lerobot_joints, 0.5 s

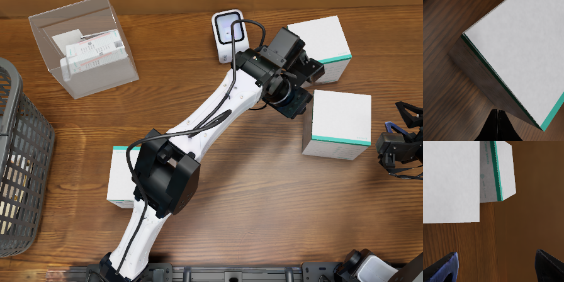R joints -41 78 36 2 -57 -112, 333 -351 184, 87 35 -34, 38 -6 92, 59. L joints -39 134 123 -56 27 0, 371 -156 147, -2 -58 -81, -71 -56 42, 0. Camera 30 24 915, 33 3 -94, -1 -100 -4
{"right_j1.pos": -41.0, "right_j2.pos": 78.4, "right_j3.pos": 36.1, "right_j4.pos": 2.4, "right_j5.pos": -56.7, "right_j6.pos": -111.6, "right_grip.pos": 58, "left_j1.pos": -39.2, "left_j2.pos": 133.6, "left_j3.pos": 122.5, "left_j4.pos": -55.5, "left_j5.pos": 27.3, "left_j6.pos": 0.3, "left_grip.pos": 0}

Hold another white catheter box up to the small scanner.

{"right_j1.pos": -42.2, "right_j2.pos": 93.8, "right_j3.pos": 26.4, "right_j4.pos": 27.5, "right_j5.pos": -56.3, "right_j6.pos": -110.1, "right_grip.pos": 58, "left_j1.pos": -38.4, "left_j2.pos": 132.2, "left_j3.pos": 107.0, "left_j4.pos": -43.1, "left_j5.pos": 26.7, "left_j6.pos": 0.0, "left_grip.pos": 0}
